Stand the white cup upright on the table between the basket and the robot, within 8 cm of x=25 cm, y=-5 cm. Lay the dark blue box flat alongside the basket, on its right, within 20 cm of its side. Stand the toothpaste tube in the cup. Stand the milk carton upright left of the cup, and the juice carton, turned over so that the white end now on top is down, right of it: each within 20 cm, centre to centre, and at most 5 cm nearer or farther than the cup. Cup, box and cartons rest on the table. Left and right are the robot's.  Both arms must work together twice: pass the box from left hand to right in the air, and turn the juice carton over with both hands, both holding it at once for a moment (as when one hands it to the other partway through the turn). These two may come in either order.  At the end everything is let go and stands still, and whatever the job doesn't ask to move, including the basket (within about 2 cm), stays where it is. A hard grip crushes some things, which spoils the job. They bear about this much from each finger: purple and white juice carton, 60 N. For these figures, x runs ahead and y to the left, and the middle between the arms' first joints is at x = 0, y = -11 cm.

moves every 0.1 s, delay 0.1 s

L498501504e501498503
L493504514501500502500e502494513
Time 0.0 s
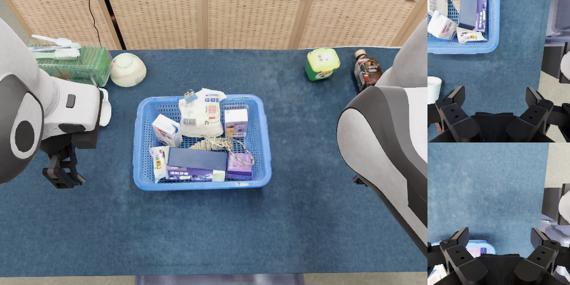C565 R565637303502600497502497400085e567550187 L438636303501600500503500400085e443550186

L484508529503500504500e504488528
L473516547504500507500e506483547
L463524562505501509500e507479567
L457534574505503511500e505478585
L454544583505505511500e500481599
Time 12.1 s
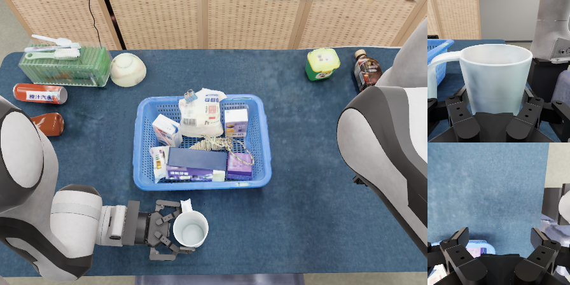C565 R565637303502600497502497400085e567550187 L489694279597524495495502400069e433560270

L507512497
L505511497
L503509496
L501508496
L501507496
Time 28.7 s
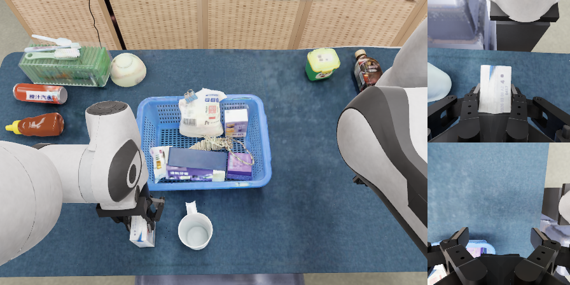C565 R565637303502600497502497400085e567550187 L456690281503590456400501496035e444543230

L502503499501500499526
L502502500501500499526
L502501499500500500519
L500476505500499500510
L500452510
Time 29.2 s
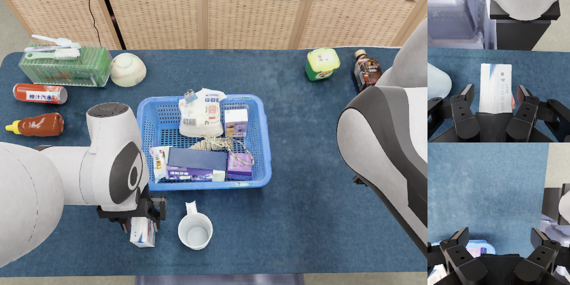C565 R565637303502600497502497400085e567550187 L457690281503590457400502497062e444543228

L501436523500491498500
L503428533501483497500
L503443536502476496500
L502462534501472496500
L502479531500471496500
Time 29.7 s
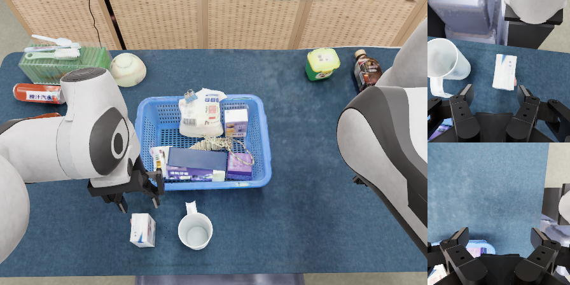C565 R565637303502600497502497400085e567550187 L459673291513592462402507483062e443542220

L502488529498471496500
L503491531498471496500
L503493535499471496500
L503496537500471496504
L503497537500471495500
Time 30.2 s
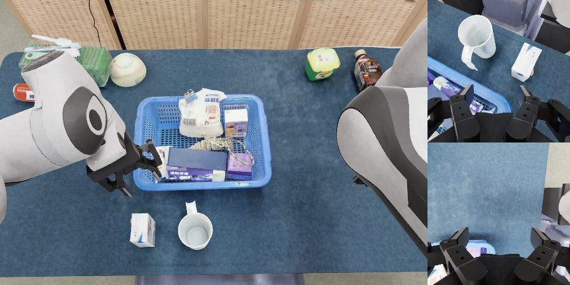C565 R565637303502600497502497400085e567550187 L461668302531591473414515451062e442542221

L504500535500470495500
L504502533499470495500
L504507531499471495500
L505510528500471495500
L506516525500471495500
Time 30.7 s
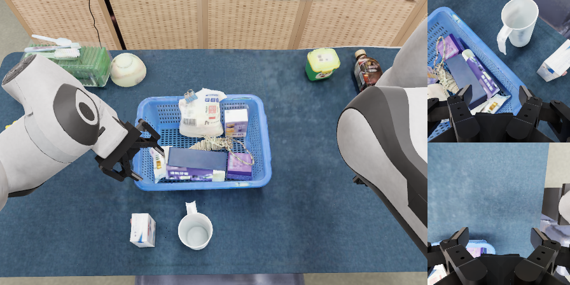C565 R565637303502600497502497400085e567550187 L464669314545588490439523424066e442542225

L507520521500471495500
L509522516499474496500
L510521513499477497500
L511518511499481497500
L509511508499487498500
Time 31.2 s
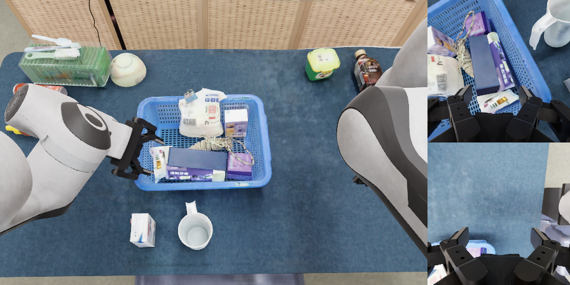C565 R565637303502600497502497400085e567550187 L465677322551585510472528408066e442543231

L508509508499490498500
L507507508500491498500
L507507508500492498500
L508507507500492498500
L508507507500493498500
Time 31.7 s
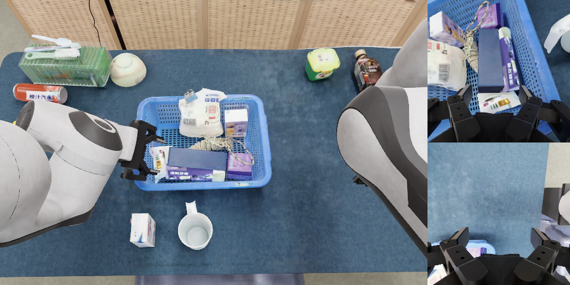C565 R565637303502600497502497400085e567550187 L466681324551584517484528406066e443544234

L509507507501493497500
L508506507501495498500
L507504505
L507501505
L506499505
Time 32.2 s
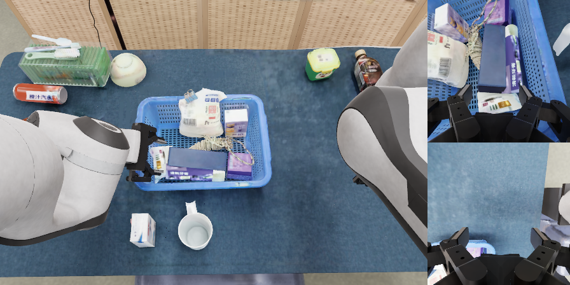C565 R565637303502600497502497400085e567550187 L467683325551584521492529405066e444544237

L506498505
L507497505
L507497505
L506497505
L504498505
L502499504
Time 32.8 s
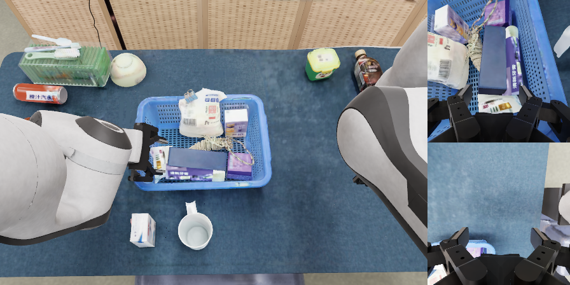C565 R565637303502600497502497400085e567550187 L468683325551583521491530405066e444544237

L501500503
hold
hold
hold
hold
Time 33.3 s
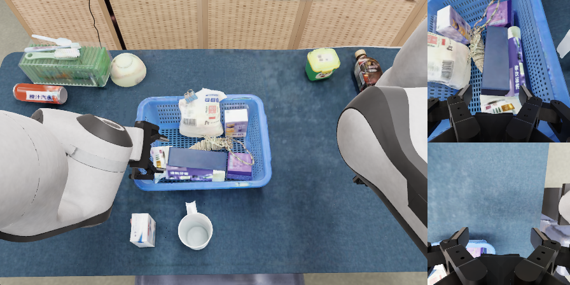C565 R565637303502600497502497400085e567550187 L468683326551583522491530405066e444544238

hold
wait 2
L508510503
L516521506
L521530508
L520535509
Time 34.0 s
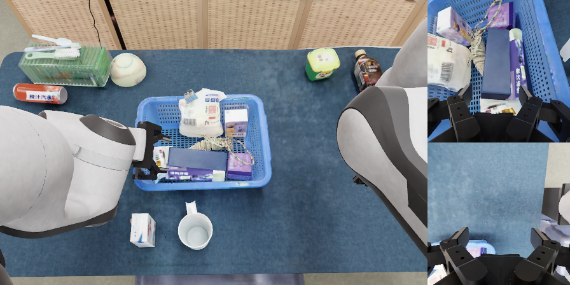C565 R565637303502600497502497400085e567550187 L471685327553582522493530405066e445545241

R487502506501500500500 L513530508499501503500
R473503512502500500500 L507522507500501504500
R460505518503500500500 L502514506500501504500
R452506522504501501500 L500508505501500504500
R450507524504501501500 L499505503501500504500
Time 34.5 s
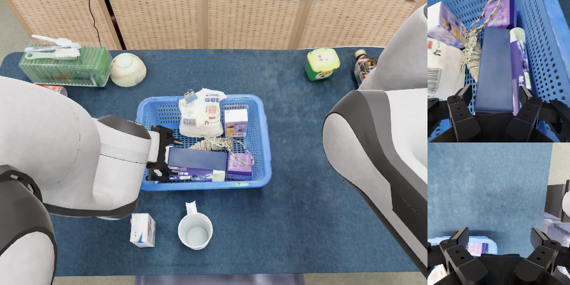C565 R559638305503600499503499400085e567550188 L476693328554582520492528404066e446549251

R451506526504501502500 L499504502501500504500
R452505527503501502494 L499504501501501504460
R452505527503501502494 L498504501501501504460
R451505527503502502494 L498504500501500504460
R450506527503502502500 L498504500501500504460
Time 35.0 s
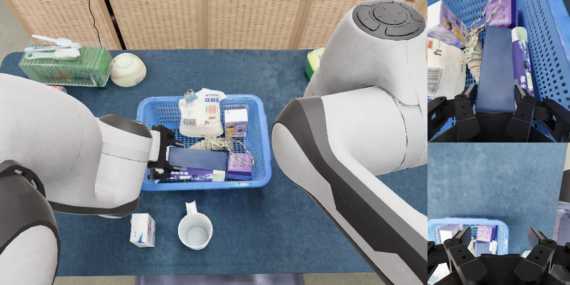C565 R542640311502600505504505400079e567547195 L476693329554582520492529404050e446549252

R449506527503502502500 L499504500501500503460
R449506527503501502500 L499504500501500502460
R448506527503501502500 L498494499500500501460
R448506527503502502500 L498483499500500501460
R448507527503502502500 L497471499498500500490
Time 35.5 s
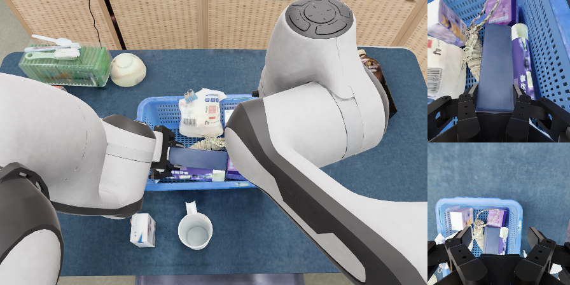C565 R526641319502600510504510401078e564544205 L476694329552583521491530405045e447549251

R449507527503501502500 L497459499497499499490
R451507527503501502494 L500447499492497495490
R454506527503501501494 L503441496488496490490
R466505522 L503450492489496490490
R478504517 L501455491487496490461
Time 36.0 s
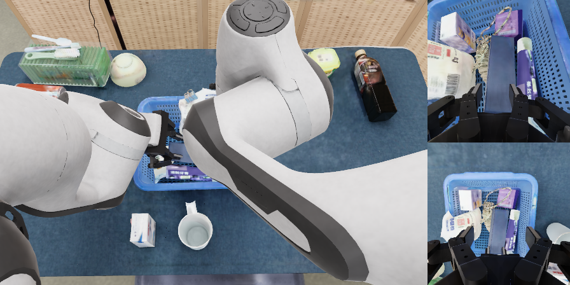C565 R509643325500599513503513401072e560543215 L477682332553583517493524403035e446546244

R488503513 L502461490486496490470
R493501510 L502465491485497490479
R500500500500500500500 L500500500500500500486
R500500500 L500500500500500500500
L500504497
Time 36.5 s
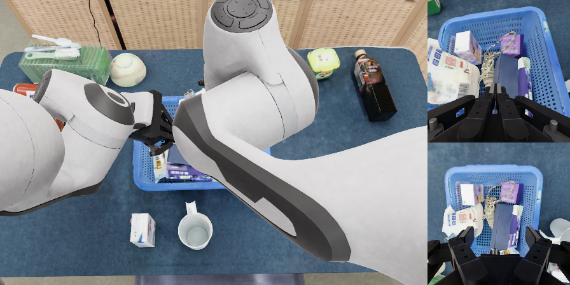C565 R506644327500599513503513401072e559543219 L479673333559580512498516401001e444545239

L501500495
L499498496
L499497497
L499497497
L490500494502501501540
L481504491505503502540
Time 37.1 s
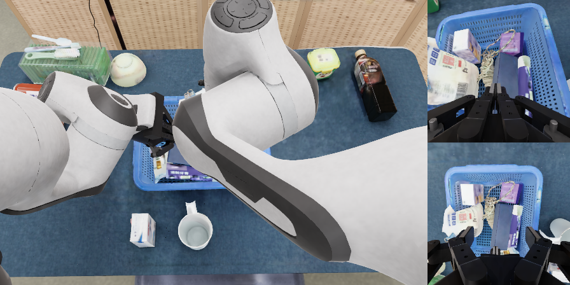C565 R506644327500599513503513401072e559543219 L479674333559580512497516401003e444545240

L472507488507504503540
L468509485508505504540
L474506486506503503540
L477503487506503503537
L481501488505503502528
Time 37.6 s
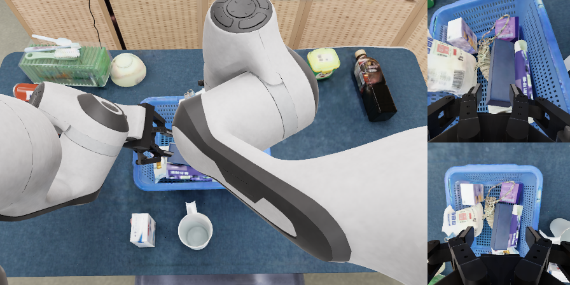C565 R506644327500599513503513401072e559543219 L472678331556582514492523403044e443545240

L482499488505503502519
L483499488505502502511
L486498490504501501500
L491499491503500500500
L496500493
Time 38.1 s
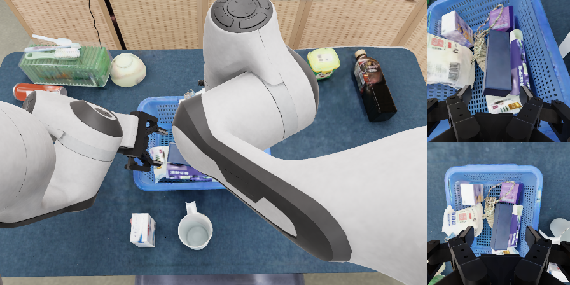C565 R506644327500599513503513401072e560543219 L467680329554583516488527405068e443545239

L498501494
L499502495
L500504495
L500503495
L500503495
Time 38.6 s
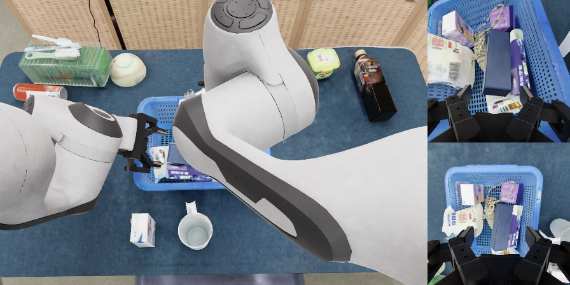C565 R506644327500599513503513401072e560543219 L467681329555582518488528405068e443545239

L499502495
L499502495
L499501496
L499501496
L500500497
L500499498
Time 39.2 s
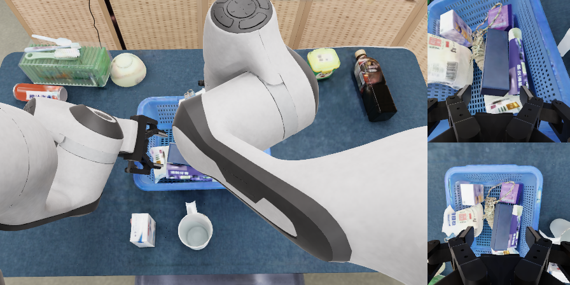C565 R506644327500599513503513401072e560543219 L467681328554582518488528405068e443545239

hold
L500498500
L500498500
L500498500
L500498500
L500498500
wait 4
